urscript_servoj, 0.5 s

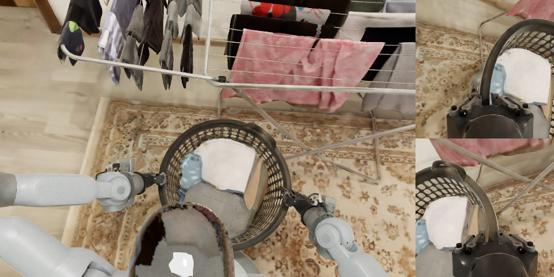R joints -132 22 81 137 107 -25 25, 374 -286 422, 65 27 -71, 0 -94 -35, 19. L joints 103 39 -46 -134 -148 -8 -20, 393 133 417, 46 -37 -81, -5 -92 39, 17. Camera 0 -25 1531, 44 2 -90, 7 -100 2
servoj([-2.3070, 0.3854, 1.4161, 2.3889, 1.8737, -0.4440, 0.4295]) # right
rq_move(206) # right
servoj([1.7999, 0.6743, -0.7946, -2.3462, -2.5790, -0.1389, -0.3473]) # left
rq_move(210) # left

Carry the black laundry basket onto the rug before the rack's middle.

servoj([-2.4984, 0.7158, 1.7168, 2.2937, 1.6970, -0.6337, 0.0126]) # right
rq_move(255) # right
servoj([2.0617, 0.9355, -1.1893, -2.4091, -2.7327, -0.4095, -0.5050]) # left
rq_move(255) # left
